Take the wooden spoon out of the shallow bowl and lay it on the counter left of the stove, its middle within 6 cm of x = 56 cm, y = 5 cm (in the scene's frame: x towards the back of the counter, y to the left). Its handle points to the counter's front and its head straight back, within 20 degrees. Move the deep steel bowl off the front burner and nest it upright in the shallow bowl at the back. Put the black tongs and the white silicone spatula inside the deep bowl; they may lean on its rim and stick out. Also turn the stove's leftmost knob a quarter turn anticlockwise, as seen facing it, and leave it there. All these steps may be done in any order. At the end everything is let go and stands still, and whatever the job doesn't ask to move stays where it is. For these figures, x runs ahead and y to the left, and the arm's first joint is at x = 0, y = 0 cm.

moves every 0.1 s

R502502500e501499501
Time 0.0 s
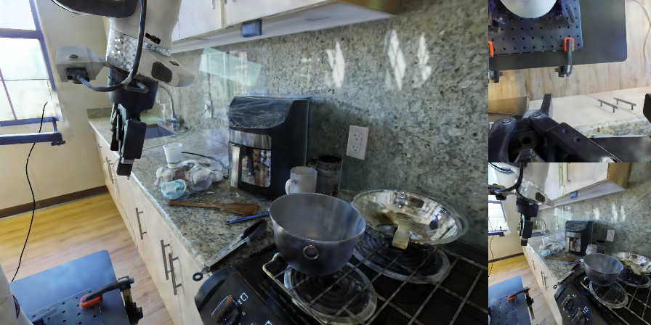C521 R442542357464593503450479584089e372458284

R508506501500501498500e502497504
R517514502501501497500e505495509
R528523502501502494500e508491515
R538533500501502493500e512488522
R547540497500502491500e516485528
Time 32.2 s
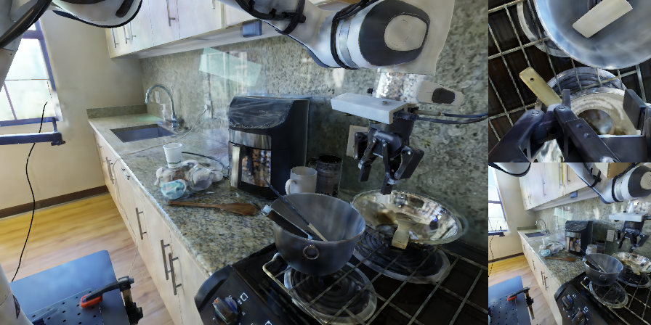C521 R570560367494600502464496593056e460474330

R556514511505459486500
R556516511506460487500
R556516512506461487500
R548512511505468489500
R540509512504474490500
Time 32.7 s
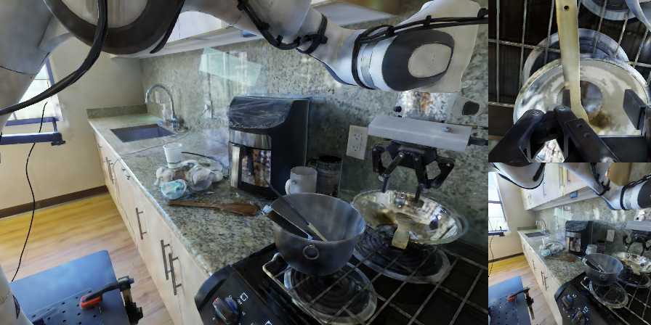C521 R585566369503600509425496567056e468484329

R529503511503484492500
R520499510501490494500
R514496509501495495500
R510495508500497496500
R508496506500498496500
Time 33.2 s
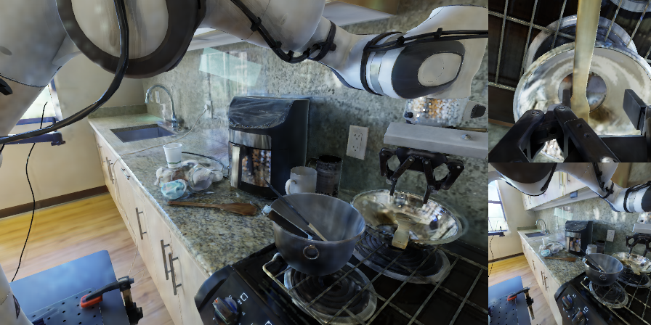C521 R590567370505599512419497559056e471488328

R507496505500498496500
R506497504500498497500
R505499502
R503500501
R502501500
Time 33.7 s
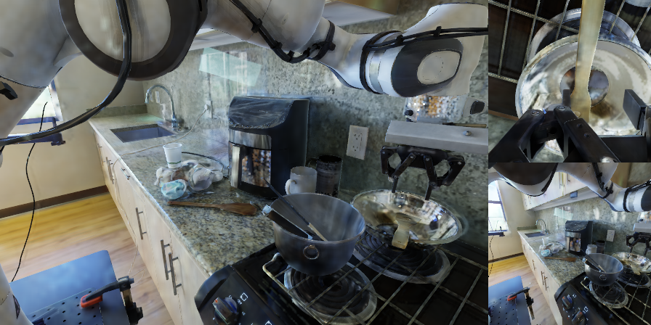C521 R591566371508599512418500557056e471489329

hold
hold
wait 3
R503515503500501500500
R505531506499502500500
R507546508
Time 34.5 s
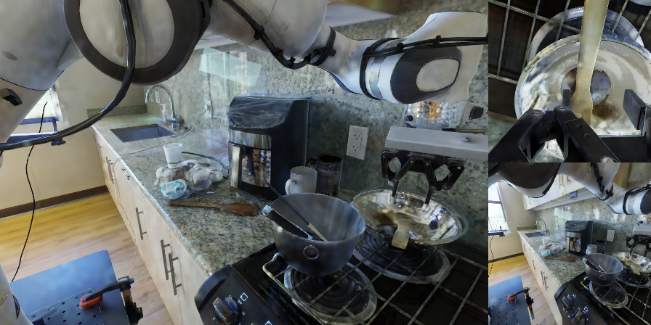C521 R592570371508599512418500557056e472491329

R508555509499503500500
R507550509499503500500
R505542507499503500500
R504531504499503500500
R503523503499503499500
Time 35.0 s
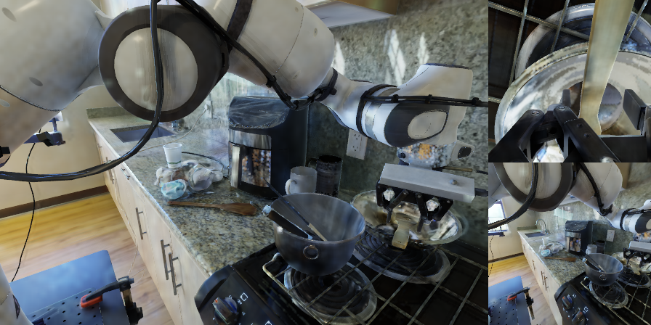C521 R593588373507599512418499557056e476499330

R502515502499503499500
R501511502499503499500
R500506501499503500500
R500503501499503500500
R500501501499503500500
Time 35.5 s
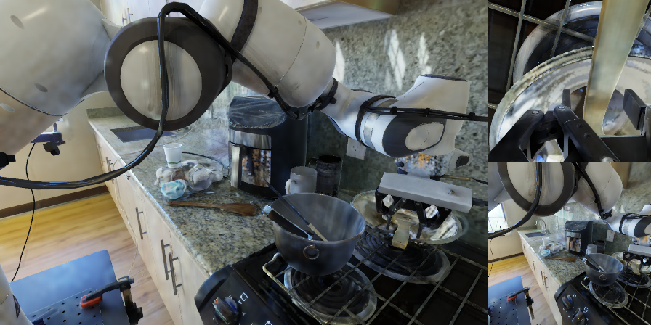C521 R594592373508599512418499558056e477501330

R500500501499503500500
R500500501499503500460
R500501501499503500460
R500501501499502500460
R500501501499502500460
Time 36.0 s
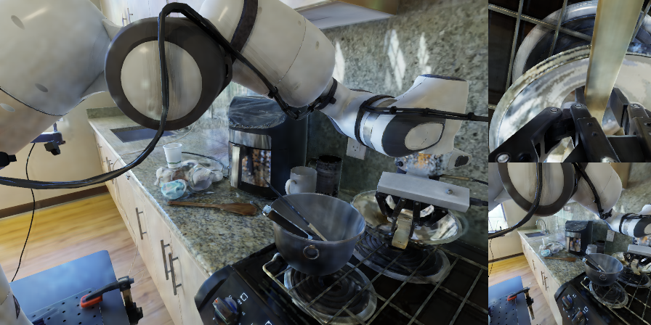C521 R594592374508599512419499559028e477501331

R500501500499501500469
R500501499499501500476
R497483497500500499476
R495466495502500498476
R487439493504500497490
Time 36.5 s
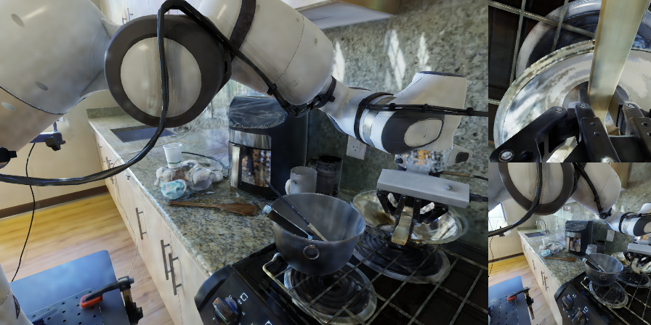C521 R595589374510599512420501560024e475498331

R478418492505500497490
R456412498506503497490
R436416506508504497490
R414439519508507497490
R398461527507509497490
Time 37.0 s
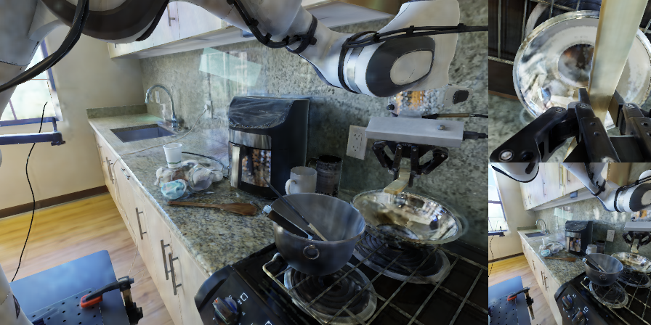C521 R588560378520596518424504565024e463477328

R388481532506511496490
R383492533505512496490
R382496530505512496490
R384497524504512496490
R386498518502510495490
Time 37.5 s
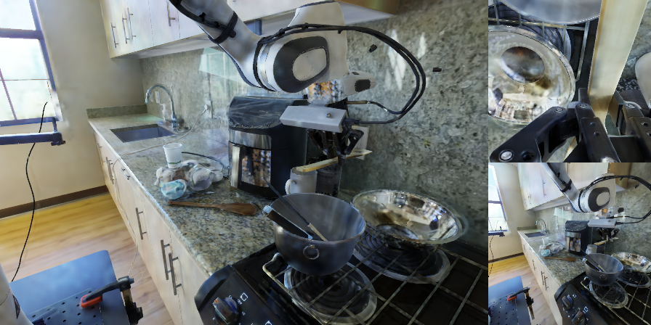C521 R556556398529593521435503576024e440459329

R388500515501508495490
R389503512500506496490
R390506510499504497490
R395518507499504497490
R401528505499503497490
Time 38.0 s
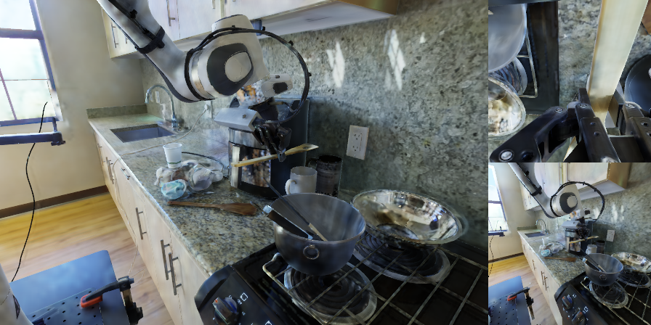C521 R521558411535592519441506580024e423451327

R422552497499502497490
R442571491
R465584485
R480591485
R489586488
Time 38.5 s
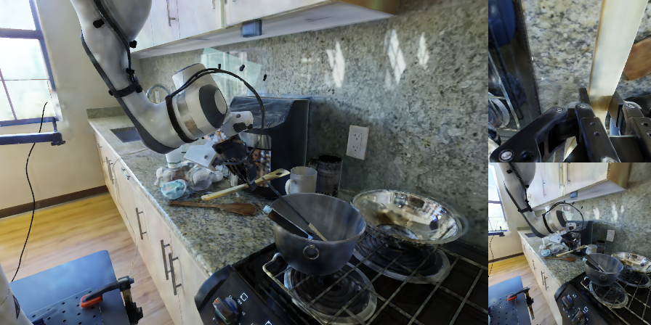C521 R505583410539590518442510581024e427453330

R493579492
R495563498
R495550503
R495537505
R494529504
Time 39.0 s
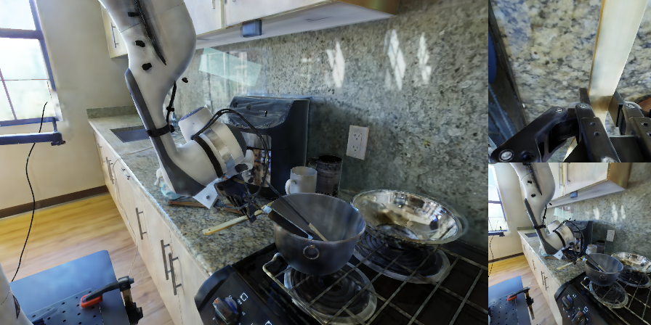C521 R505605408538591517443509581024e441462340

R494521503
R493516502
R493510501
R492505501
R491501500
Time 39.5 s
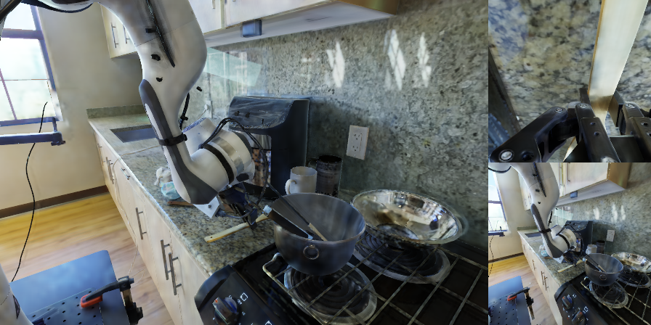C521 R506610408539591517443509582024e444466344

R490499500
R490499499
R490499499
R491499498
R493499497
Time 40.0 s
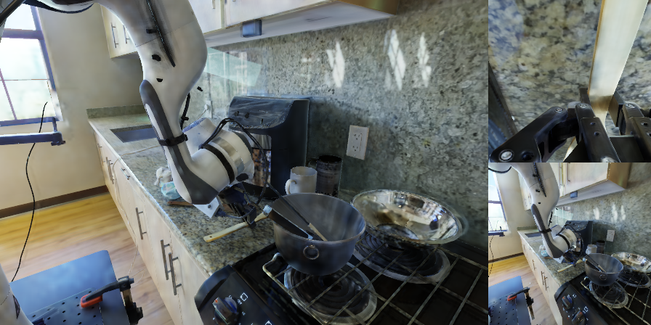C521 R505610409538591518442508581024e444466344

R494499496
R496499496
R497498497
R499497498
R499497499
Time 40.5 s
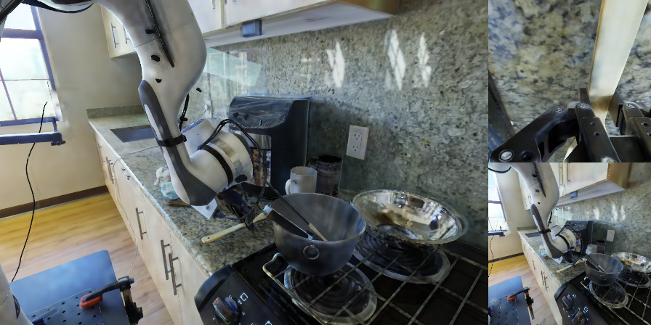C521 R504611409537591518442508581024e444466344

R500497499
R500497499
R501498500
R501499500
hold
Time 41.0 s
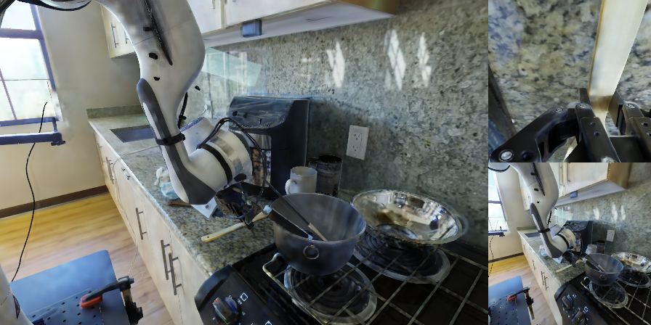C521 R503610408537591518442508581024e443466344

hold
hold
R500500499499501500522
R500500499499501500522
R500500499499501500522
R500500499499501500513
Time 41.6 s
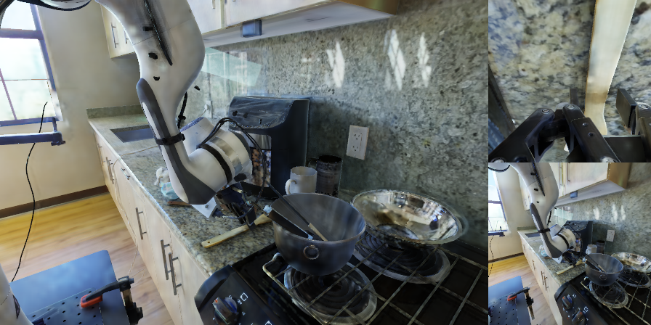C521 R503610408537591518442507581045e443465343

R499483500
R497466500
R497447501
R495448498499499500500
R496440496498499502500
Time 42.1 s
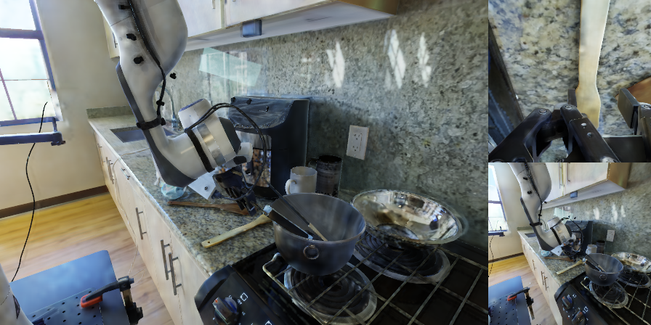C521 R504597411537591518444507583046e436459338

R496454492497499502500
R501451493496500504500
R501458494496500505500
R505444497495501508500
R511432495495502511500
